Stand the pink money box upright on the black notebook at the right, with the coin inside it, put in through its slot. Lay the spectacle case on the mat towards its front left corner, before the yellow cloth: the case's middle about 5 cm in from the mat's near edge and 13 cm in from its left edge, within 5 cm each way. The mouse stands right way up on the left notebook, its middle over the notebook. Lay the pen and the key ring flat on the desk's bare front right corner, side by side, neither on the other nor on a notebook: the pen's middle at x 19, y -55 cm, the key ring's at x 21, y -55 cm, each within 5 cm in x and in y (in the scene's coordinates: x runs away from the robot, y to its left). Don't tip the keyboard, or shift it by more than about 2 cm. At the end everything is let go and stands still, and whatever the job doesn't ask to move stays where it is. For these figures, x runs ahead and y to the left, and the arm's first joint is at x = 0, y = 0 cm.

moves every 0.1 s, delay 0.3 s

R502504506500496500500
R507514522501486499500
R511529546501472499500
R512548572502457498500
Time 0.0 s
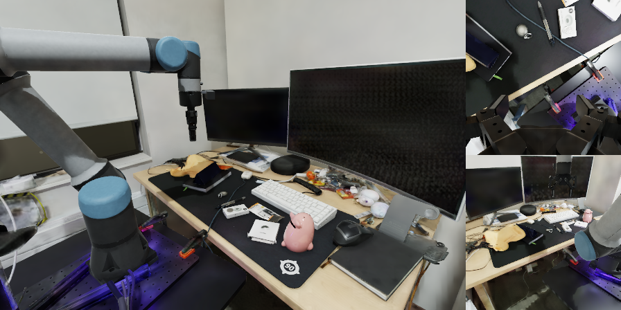C520 R460555445495600498520500402085

R506568594502445498500
R494583608502437498500
R490569586502450498500
R479573584501450498500
R473569573501455498500
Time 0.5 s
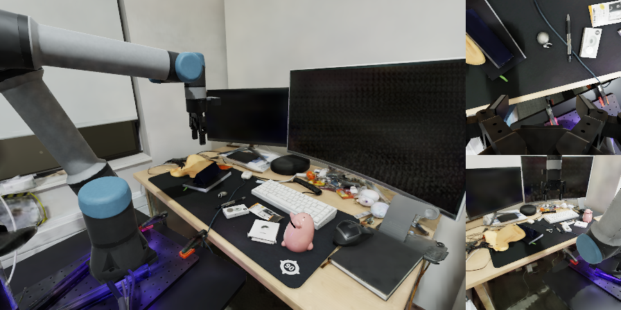C520 R464567463497600499555501416085

R473559559501463499500
R479544541500473499500
R485529524500484500500
R491517512500491500500
R495510504499496500500
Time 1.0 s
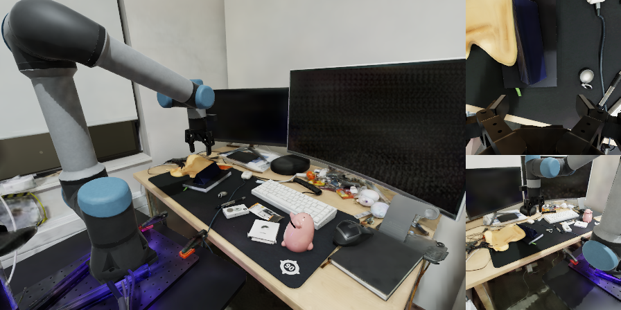C520 R458587487500600500587500451085

R496506501
R497504499
R498503499
R499502499
hold
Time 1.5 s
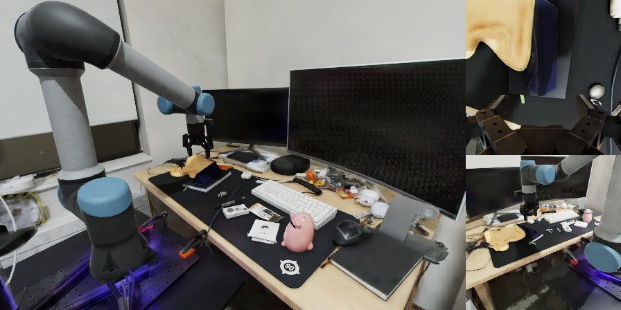C520 R456590490500600500590500457085

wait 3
R501508500
R502530502
R503557502501501500500
R502579500501502500500
R500588497
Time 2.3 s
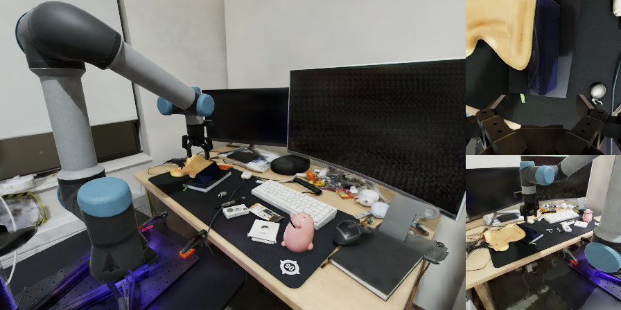C520 R456593490500600499590500457085

R498578495
R498555496
R498534497
R499517498
R500508500
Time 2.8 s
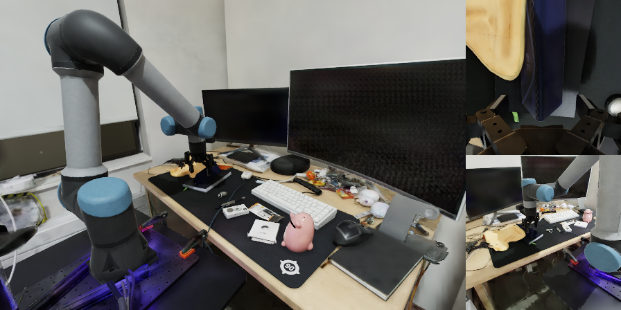C520 R456615489500600500590500456085

R501503500
hold
hold
hold
hold
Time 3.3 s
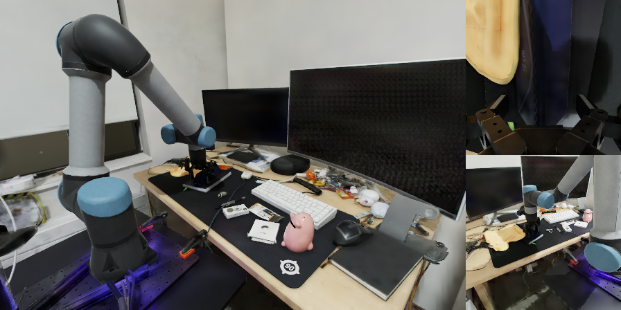C520 R456619489500600500590500456085

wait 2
R500500500500501500460
R500500500500501500460
R500500500500501500460
hold
R500500500500500500460
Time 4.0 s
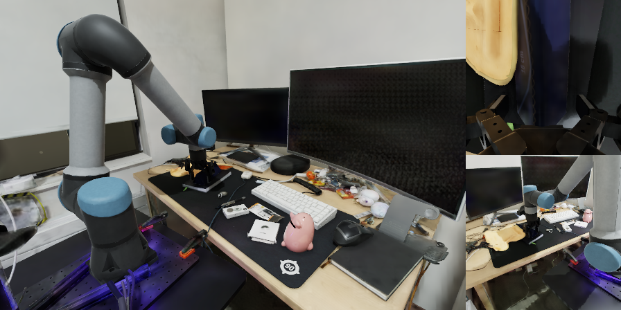C520 R456619489500600500589500455078

R499497499500500500460
R499497499500500500460
R499497499500500500460
R499498499
hold
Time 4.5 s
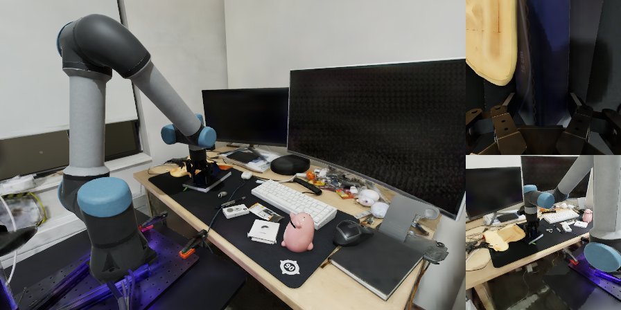C520 R456619489500600500589500455063

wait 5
R509490498
R527467491
R543444483
R546437479
R537449483
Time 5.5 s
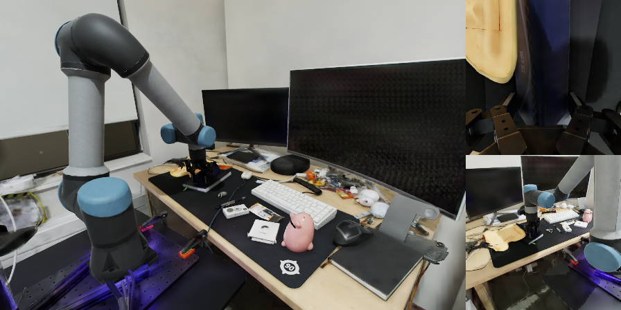C520 R458616488500600500589500455063

R525465488
R514480493
R508490497
R504494499
R503497500
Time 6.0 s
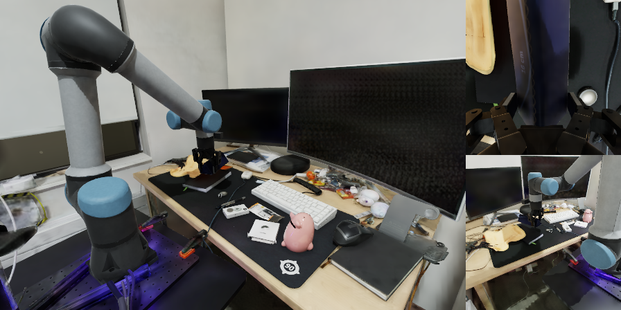C520 R467602483500600500589500455063

hold
hold
R499502501
R499502501
R499502501
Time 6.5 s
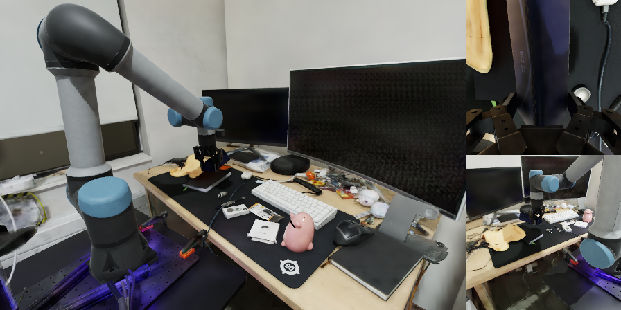C520 R468601482500600500589500455063

R499502501
R499502500
R499502500
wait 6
R496500501500497500490
R486502504500490500490
R470504509500480500490
R453506514500468500490
R435508517500456500490
R421509518500447500490
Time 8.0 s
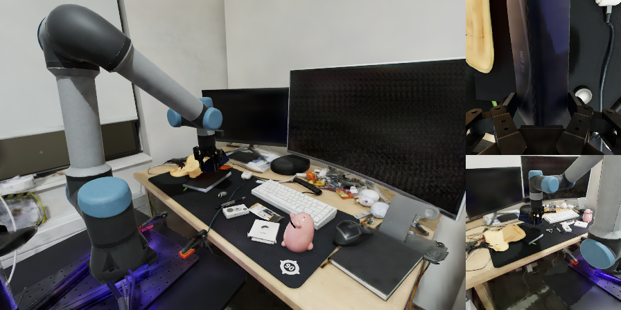C520 R466602483500600500591500459063

R412510516500440500490
R407511512500438500490
R409510507500438500490
R415509503501443500490
R428507500501451500490
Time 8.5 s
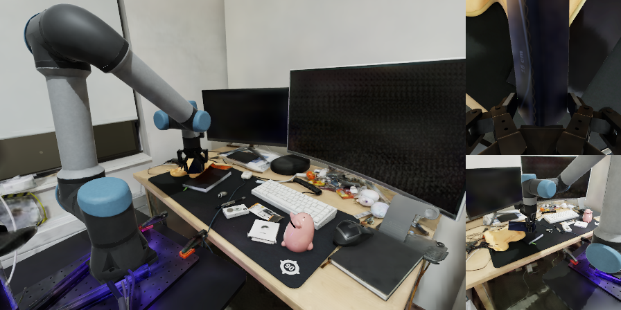C520 R445605489500600499600501508063

R446505499501463500490
R465503499501476499490
R480501499501486499490
R490499500501493499490
R495498500501496500490
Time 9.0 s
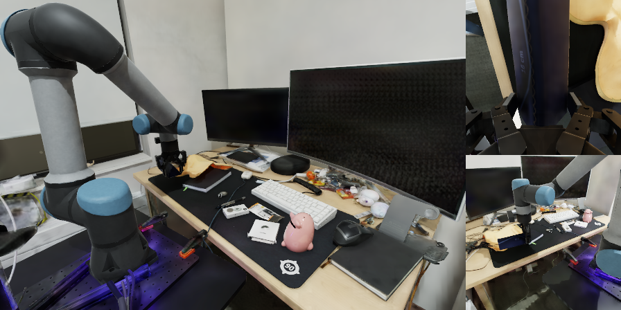C520 R422608489500600499582501557063

R498498501
R499498501
R500498501
R500498501
hold
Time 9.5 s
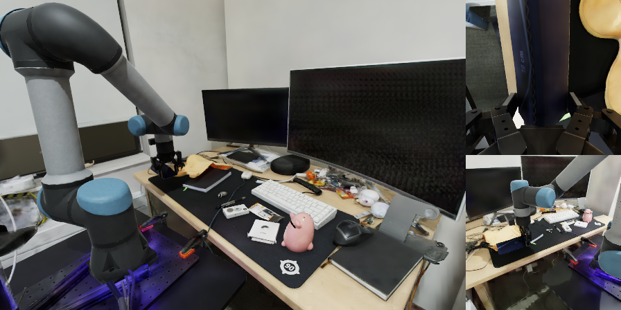C520 R420608489500600500579500561063

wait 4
R501516501
R501544501
R500558500
R500552499
R500538498
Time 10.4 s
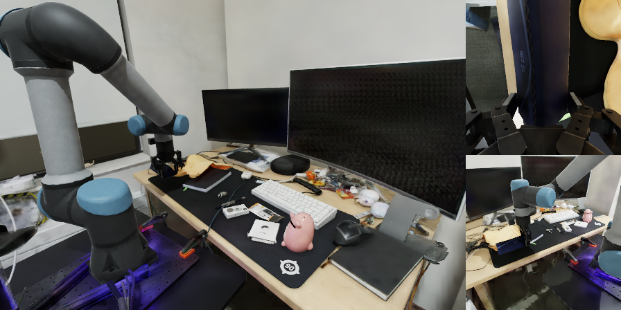C520 R420611490500600501579500562063

R500523497
R500512498
R500506498
hold
hold
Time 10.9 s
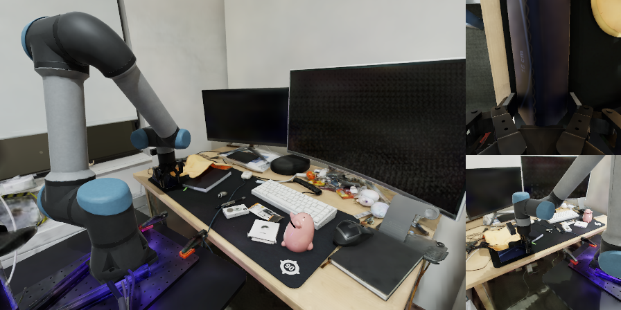C520 R420623490500600501579500562063

R500497500
R500497500
R500497500
R500497501
R500497501
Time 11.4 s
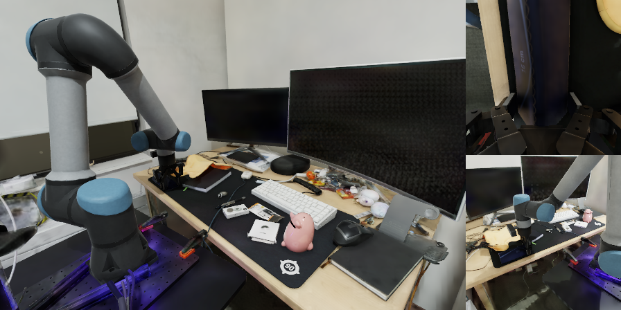C520 R420623489500600500579500561063

R501497502
R501498502
hold
hold
hold
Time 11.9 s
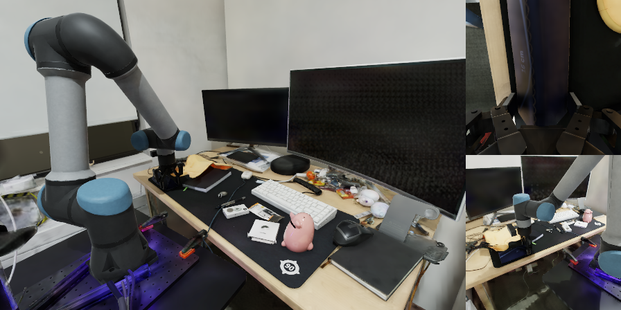C520 R420623489500600500579500561063

hold
R500501500500500500514
R500501500500500500511
R500501499500500500511
R499501499499500500511
R499501499499500500510
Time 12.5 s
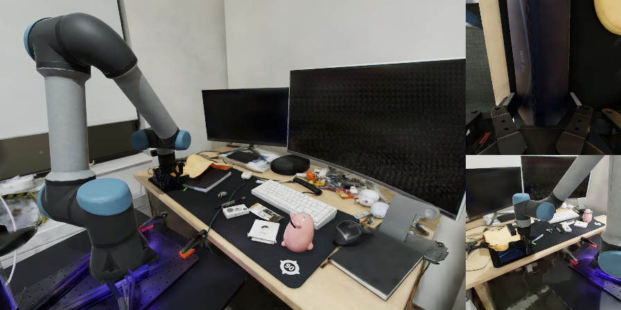C520 R420622490500600500579500561063

hold
hold
hold
R500491500
R500469501
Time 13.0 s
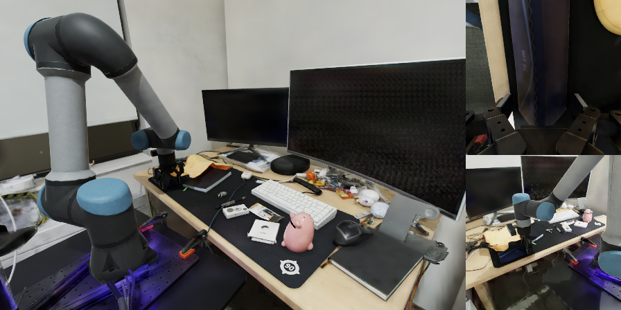C520 R420622489500600500579500561074

R500448501
R500441500
R500451500
R500466500
R500480500
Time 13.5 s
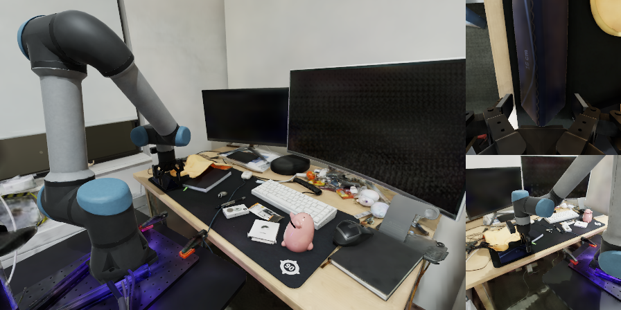C520 R420614489500600499579501561074

R500489500
R500494500
R500496501
hold
hold
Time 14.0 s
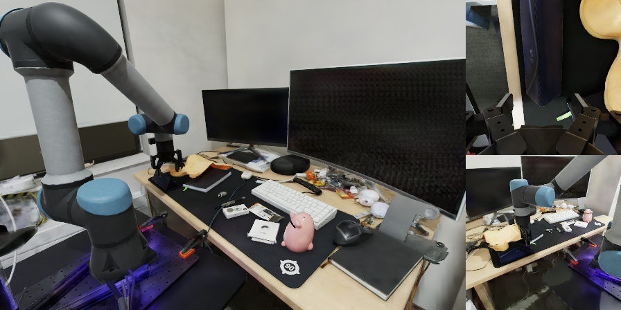C520 R420607489500600499579501561074

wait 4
R500502500
R500502499
R500502499
hold
hold
hold
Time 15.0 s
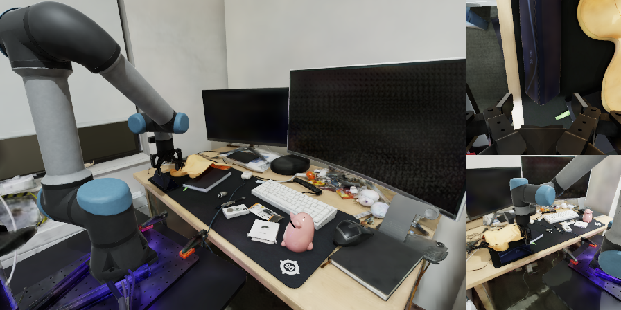C520 R420607489500600500579500561074

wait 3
R508499500500504500500
R528498498500513500500
R558496495500527500500
R591493488500542500500
R619490477500556499500
R600491479501547499500
R610489468501553499500
R613488458501556499500
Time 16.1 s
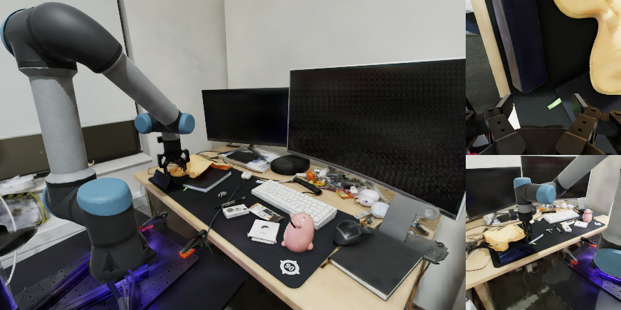C520 R435607487499600499592501540074

R616488448500559499500
R591489457500546500500
R580490457500541500500
R559492465500531499500
R541493475501521499500
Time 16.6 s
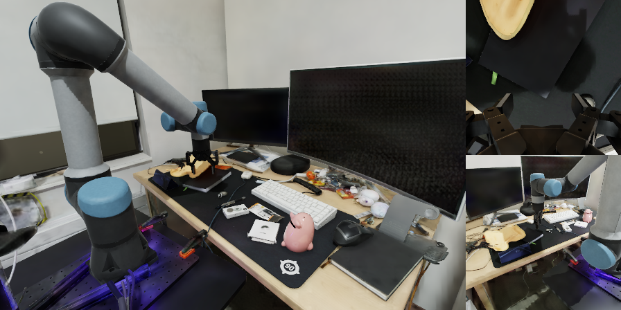C520 R468604476500600500599500484074

R525494484501514499500
R514495492501507499500
R508496497500504499500
R504497499
R503497500
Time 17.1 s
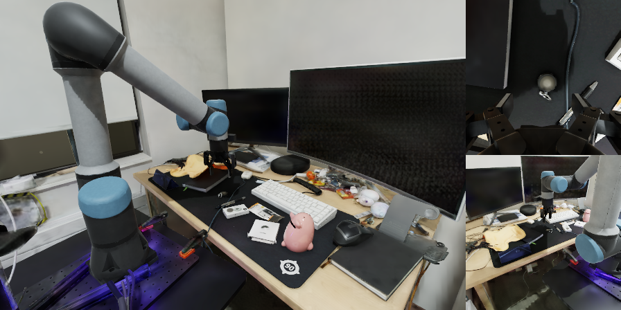C520 R482603467500600500591500459074

R502497500
R501498500
hold
hold
hold
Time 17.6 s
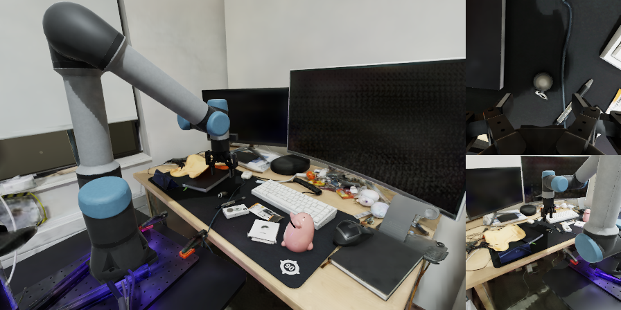C520 R483602467500600500591500458074

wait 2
R500500501500499500476
R500500501500500500476
R500500501500500500476
R499500500
R499500500500500501488
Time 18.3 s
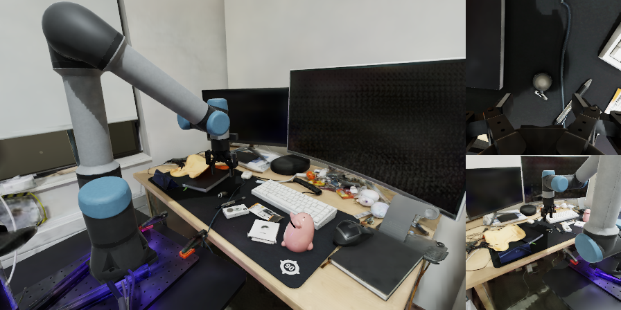C520 R483602467500600500591499458074

hold
hold
R501514500
R502543500
R501570499
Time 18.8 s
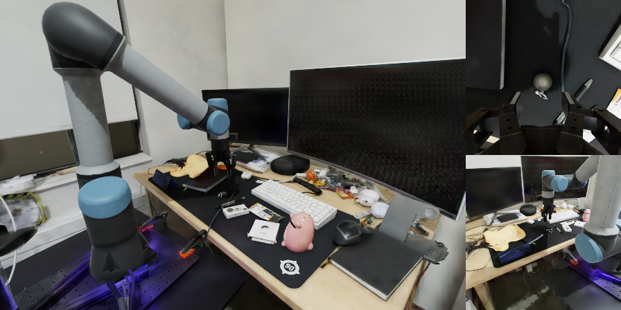C520 R483602467500600500591500458050

R499577497
R498562497
R497542497
R497524497
R498513498
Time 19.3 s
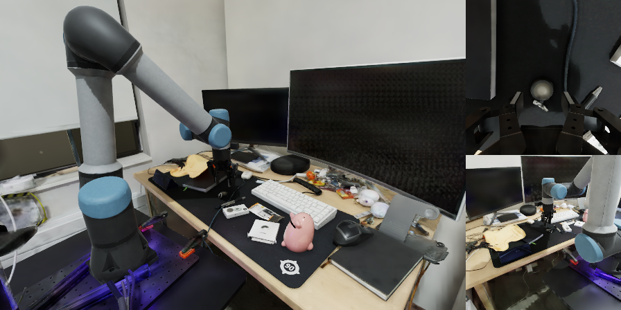C520 R484617467500600500591500458050

R499507498
R499504499
hold
hold
hold
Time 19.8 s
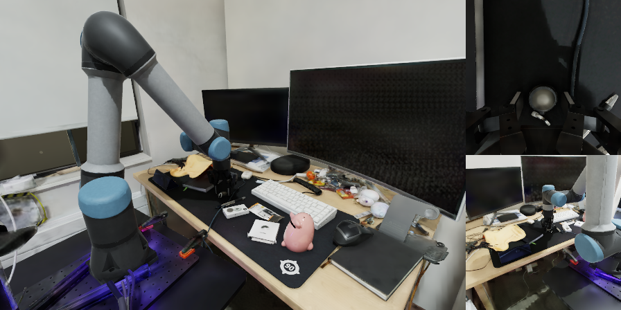C520 R483623466500600500591500458050

R500498500
R500498500
R500498500
R501498500
R501498501
R501498501
hold
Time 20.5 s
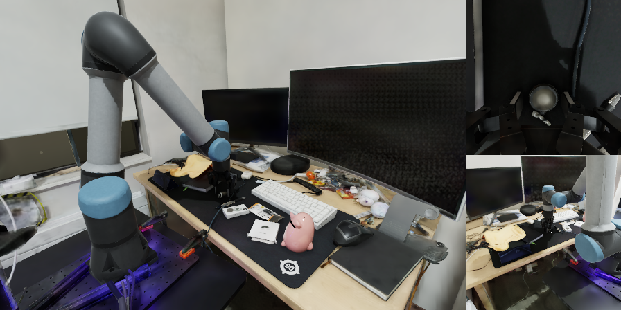C520 R483623466499600499591500458050

hold
hold
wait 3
R500500500500500500460
R500500500500500500460
R500500500500500500460
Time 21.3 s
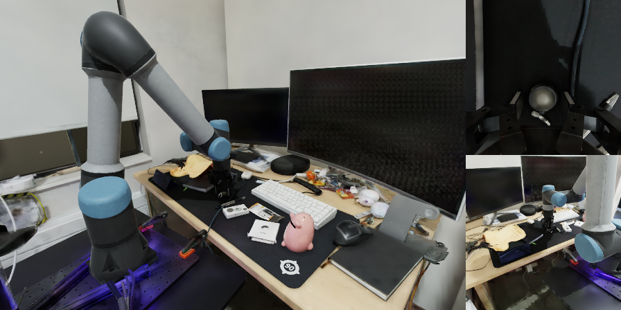C520 R483623466500600500591500458050

hold
R500500500500500500463
R500501500500500500464
R500501500500500500464
R501493500500500500464
